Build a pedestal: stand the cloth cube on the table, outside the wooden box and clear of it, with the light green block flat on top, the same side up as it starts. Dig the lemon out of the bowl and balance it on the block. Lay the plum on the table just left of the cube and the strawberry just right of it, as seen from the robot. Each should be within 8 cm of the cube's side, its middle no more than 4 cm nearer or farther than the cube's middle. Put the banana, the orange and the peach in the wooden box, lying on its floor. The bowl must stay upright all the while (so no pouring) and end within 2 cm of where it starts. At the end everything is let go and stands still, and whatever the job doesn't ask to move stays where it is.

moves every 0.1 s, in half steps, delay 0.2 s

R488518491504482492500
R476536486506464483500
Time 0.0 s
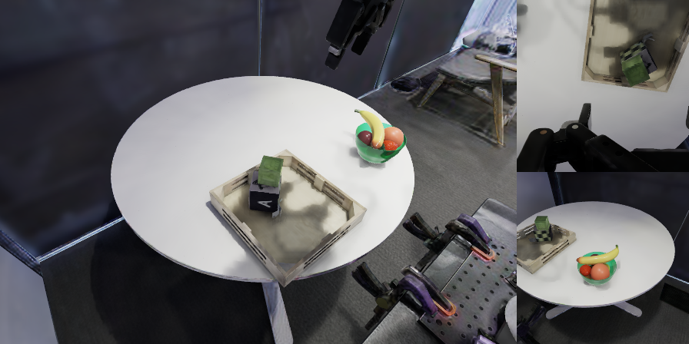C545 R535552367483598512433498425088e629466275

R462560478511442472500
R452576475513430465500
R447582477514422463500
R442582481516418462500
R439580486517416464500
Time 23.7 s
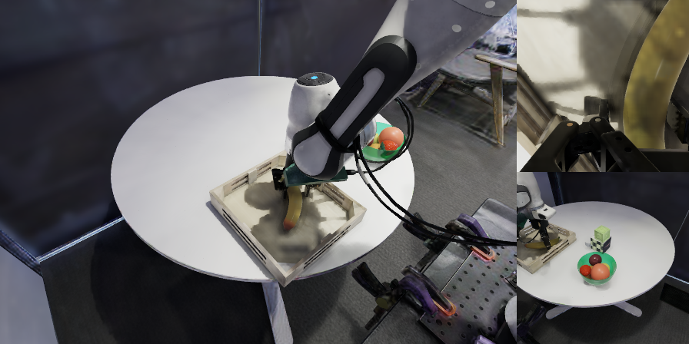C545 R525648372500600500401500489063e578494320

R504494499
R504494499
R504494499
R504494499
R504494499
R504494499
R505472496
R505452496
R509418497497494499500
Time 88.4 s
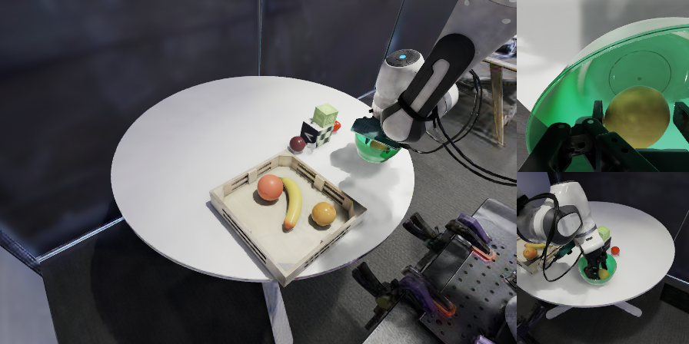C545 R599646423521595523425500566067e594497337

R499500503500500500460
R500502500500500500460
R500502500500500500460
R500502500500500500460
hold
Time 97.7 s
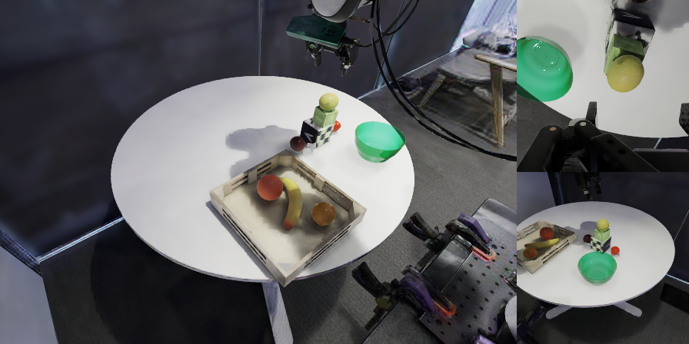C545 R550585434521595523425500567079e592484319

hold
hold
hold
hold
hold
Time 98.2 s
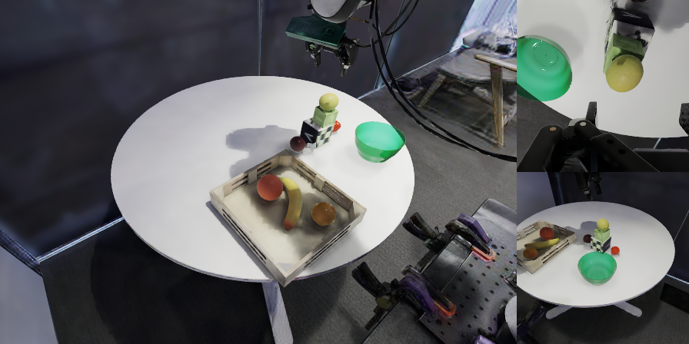C545 R549585434521595523425501566079e592484319

hold
hold
hold
hold
hold
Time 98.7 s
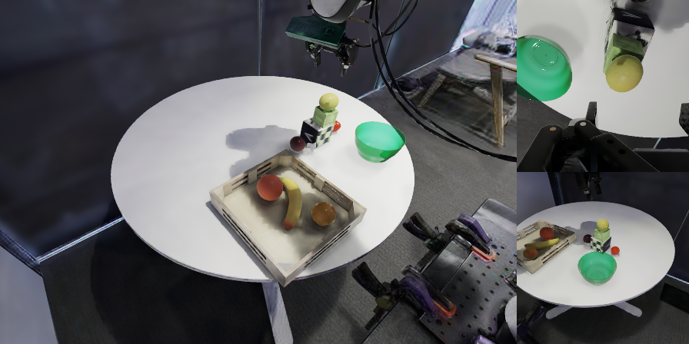C545 R549585434521595523425500566079e592484319

hold
hold
hold
hold
hold
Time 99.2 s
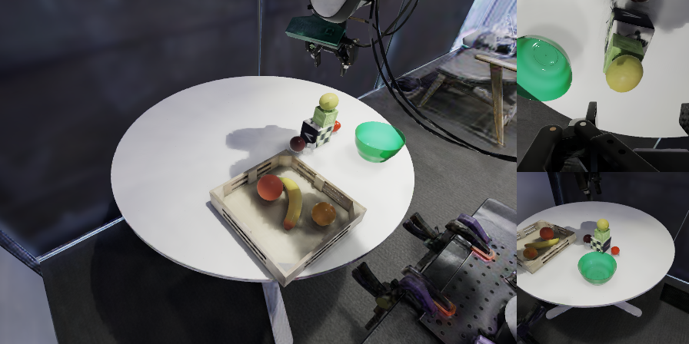C545 R549585434521595523425500566079e592484319

done
